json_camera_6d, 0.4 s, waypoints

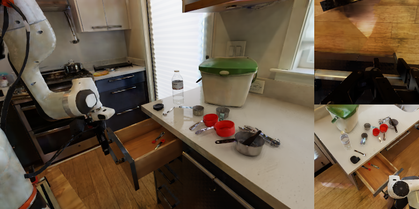R -241 216 717, 16 94 32, -53 -19 83, 34. Camera 386, -8 -91 -41
{"arm": {"position": [-0.241, 0.216, 0.717], "rotation": [-0.835, 0.298, -0.463, -0.527, -0.192, 0.828], "gripper": 0.034}}

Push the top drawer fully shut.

{"arm": {"position": [-0.079, 0.178, 0.797], "rotation": [-0.792, 0.490, -0.364, -0.573, -0.392, 0.719], "gripper": 0.034}}
